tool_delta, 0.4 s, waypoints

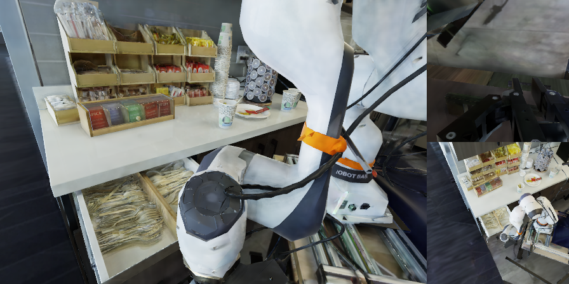R 39 478 265, 8 95 29, -77 24 -59, 19. Camera 361, 4 46 89, 100 -9 0

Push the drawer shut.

R434502512501499499499
